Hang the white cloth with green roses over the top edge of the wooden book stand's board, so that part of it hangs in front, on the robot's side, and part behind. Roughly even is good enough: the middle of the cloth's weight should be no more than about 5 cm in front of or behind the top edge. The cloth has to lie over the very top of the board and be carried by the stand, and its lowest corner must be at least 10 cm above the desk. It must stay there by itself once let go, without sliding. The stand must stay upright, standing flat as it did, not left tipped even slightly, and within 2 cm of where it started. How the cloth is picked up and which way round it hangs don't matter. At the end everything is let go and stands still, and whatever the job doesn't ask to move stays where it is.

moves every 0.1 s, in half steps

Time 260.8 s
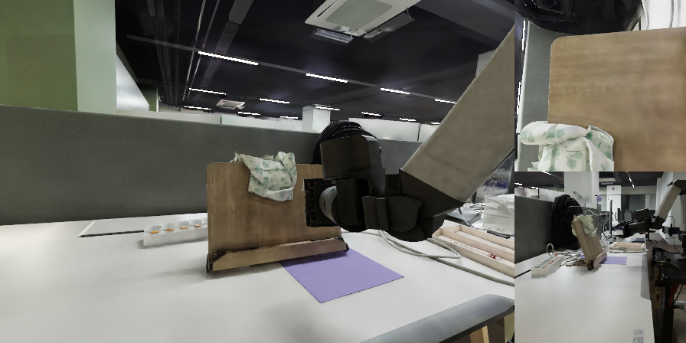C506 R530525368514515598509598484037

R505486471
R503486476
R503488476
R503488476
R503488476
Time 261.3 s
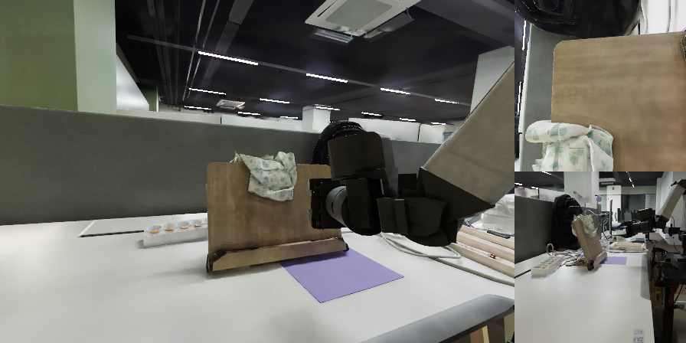C506 R531524364514515598509598484037

R503488482
R500488487
R499490492
R498492492
R498492492
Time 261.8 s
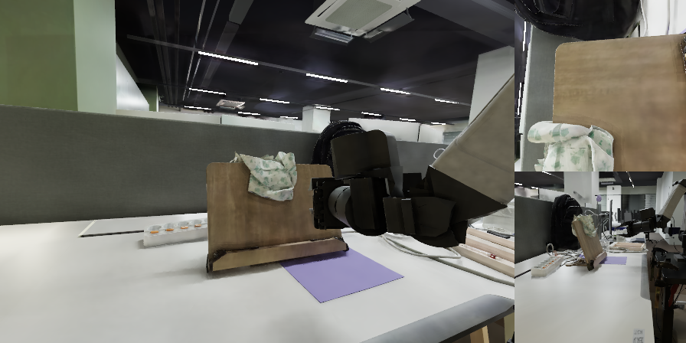C506 R532524363514515598509598484037

R496490493
R496490495
R499494496
hold
hold
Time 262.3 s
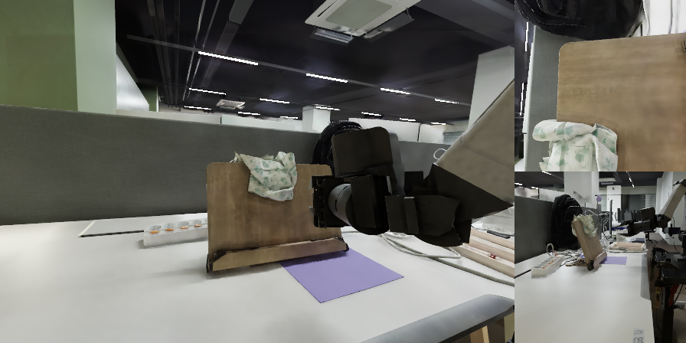C506 R531523362514514598508598485037

hold
hold
hold
hold
hold
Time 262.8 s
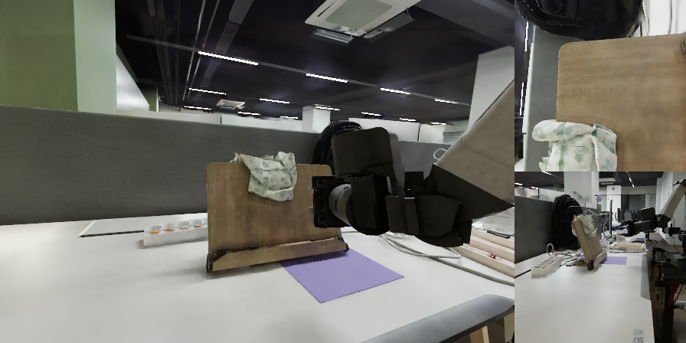C506 R531523362514514598508598485037

hold
hold
hold
hold
hold
